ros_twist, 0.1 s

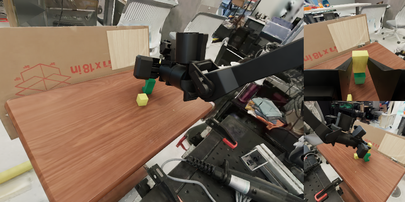R 598 -67 115, 84 -37 -40, -42 -91 -5, 25. Camera 313 308 367, 43 -64 -64, -64 -71 28

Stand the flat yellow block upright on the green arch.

twist: {linear: {x: 0.000, y: 0.000, z: 0.000}, angular: {x: -0.11, y: -0.06, z: 0.12}}
gripper: {position: 0.000}
